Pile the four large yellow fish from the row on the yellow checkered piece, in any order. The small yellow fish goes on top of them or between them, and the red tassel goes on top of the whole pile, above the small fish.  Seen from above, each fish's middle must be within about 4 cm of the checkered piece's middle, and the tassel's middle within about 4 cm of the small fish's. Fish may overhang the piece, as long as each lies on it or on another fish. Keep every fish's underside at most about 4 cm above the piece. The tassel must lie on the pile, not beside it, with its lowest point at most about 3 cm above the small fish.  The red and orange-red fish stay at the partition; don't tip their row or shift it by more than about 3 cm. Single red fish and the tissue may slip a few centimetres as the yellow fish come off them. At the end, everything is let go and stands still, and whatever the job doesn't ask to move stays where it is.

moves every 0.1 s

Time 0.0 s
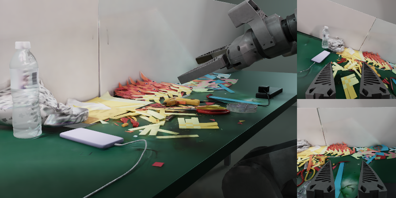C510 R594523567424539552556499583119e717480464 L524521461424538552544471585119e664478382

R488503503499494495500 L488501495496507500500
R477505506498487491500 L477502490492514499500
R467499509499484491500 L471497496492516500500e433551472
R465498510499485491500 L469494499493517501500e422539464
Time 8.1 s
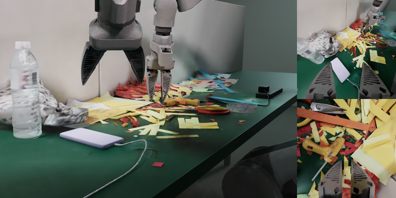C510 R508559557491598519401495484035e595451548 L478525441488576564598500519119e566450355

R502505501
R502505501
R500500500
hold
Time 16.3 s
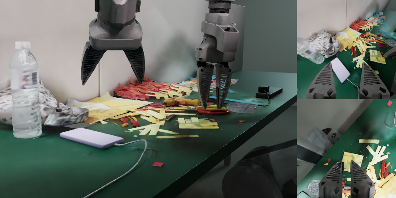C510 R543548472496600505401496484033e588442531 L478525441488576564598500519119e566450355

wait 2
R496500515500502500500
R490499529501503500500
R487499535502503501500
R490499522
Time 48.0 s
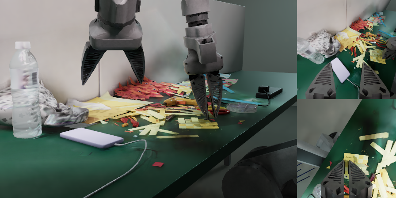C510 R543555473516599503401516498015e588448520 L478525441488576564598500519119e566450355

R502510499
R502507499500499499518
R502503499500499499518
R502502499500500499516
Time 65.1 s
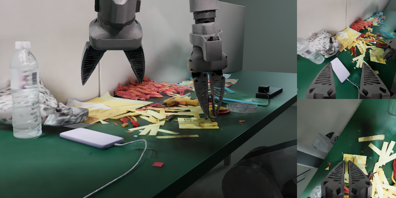C510 R542554472509600503400509498013e588448524 L478525441488576564598500519119e566450355

R501511499
R501508499499499500522
R501504499499499500522
R500503500500500500517
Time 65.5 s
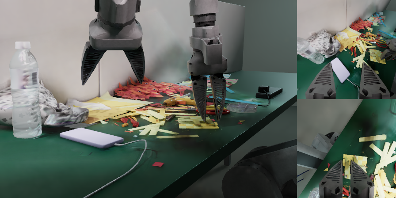C510 R542556472509600502400509497032e588449524 L478525441488576564598500519119e566450355

R500502499
R501502499
R501502500
R501502500
R500494500
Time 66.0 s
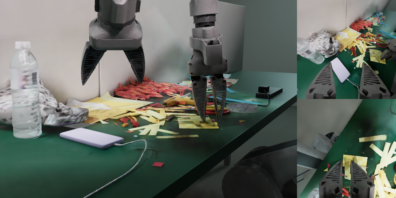C510 R542556471509600502400509497033e588449524 L478525441488576564598500519119e566450355

R500486500
R499475500
R499469501
R500479501
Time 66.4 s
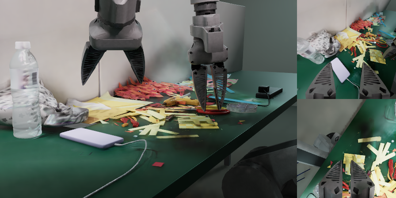C510 R542548471508600502400508497033e588444525 L478525441488576564598500519119e566450355

R500491501
R501497500
R501497499
R501497499
R500498499
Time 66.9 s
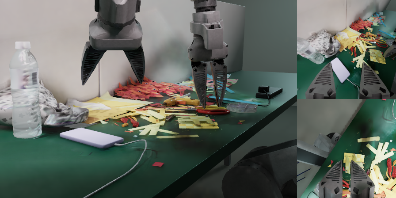C510 R542547471509600502400509497033e588443526 L478525441488576564598500519119e566450355

hold
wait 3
R498500515500495501500
R496500530501490501500
R491500540502488502500
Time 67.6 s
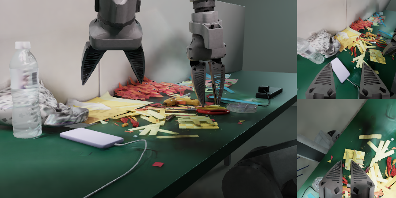C510 R542546478508600503401508488033e588441531 L478525441488576564598500519119e566450355

R494499525501492502500
R495500525501492502500
R493501533501489503500
R491500539501488503500
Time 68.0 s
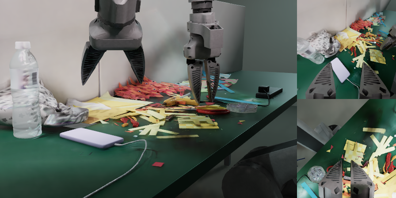C510 R540546490505600505403506475033e591437540 L478525441488576564598500519119e566450355

R493500526501493502500e506485515
R494500525501493502500e506484513
R493498531501489502500
R492499538501487503500
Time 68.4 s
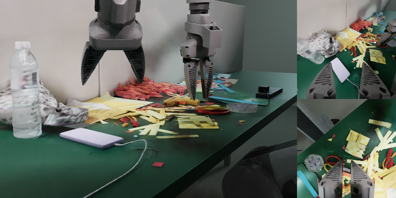C510 R538546502502600507407504463033e594432547 L478525441488576564598500519119e566450355

R495500525501492502500
R496500525501493501500
R494500532501489502500e510487515
R493500538501488503500e513486518
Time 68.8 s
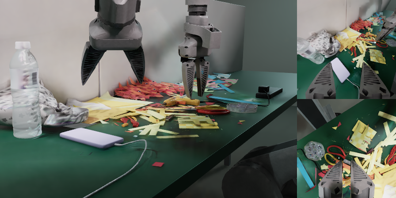C510 R536546514498600508413502451033e598428554 L478525441488576564598500519119e566450355

R494498524501492502500
R496499524501492501500
R494500533501489502500
R493500538501488503500
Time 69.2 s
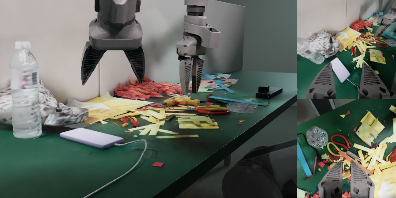C510 R533546525494599509420501439033e602426559 L478525441488576564598500519119e566450355

R496500524501493502500
R497500524501493501500
R495501532501489502500
R494500538501488502500
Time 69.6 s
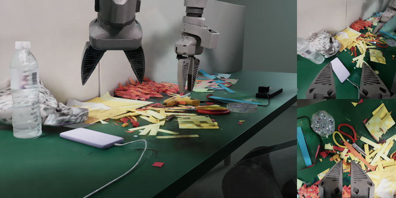C510 R531546536491599509429500429033e606425564 L478525441488576564598500519119e566450355

R497500524501493501500
R497500525501493501500
R496501532501489502500
R496501539501488502500
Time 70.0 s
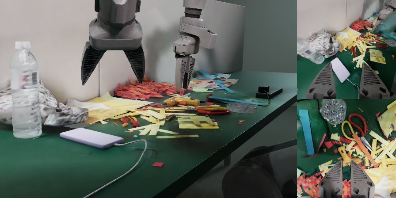C510 R529546548487599509439499421033e609425568 L478525441488576564598500519119e566450355

R498500524500493501500
R499501524501493500500
R497502532501489501500
R498503538501488501500
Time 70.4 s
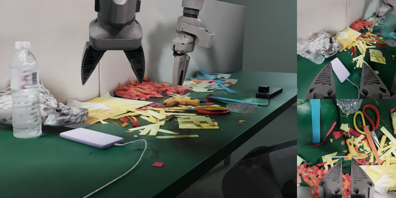C510 R526544560483598508451499413033e612426571 L478525441488576564598500519119e566450355

R502504524501493500500
R502507523500494500500e504512506
R499510530500491500500e504517506
R501511532500491500500
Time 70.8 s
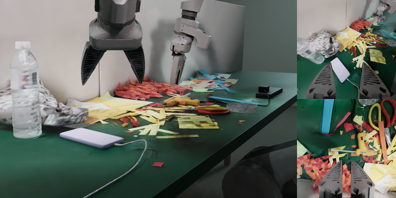C510 R524546572480598507461499408033e613430572 L478525441488576564598500519119e566450355

R503509520500494500500
R503511515
R502514515
R503516513
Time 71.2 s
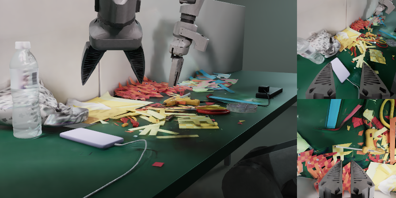C510 R522548578479597506464498407033e613434573 L478525441488576564598500519119e566450355

R504515510
R505513509
R505511508
R505510506501498498500
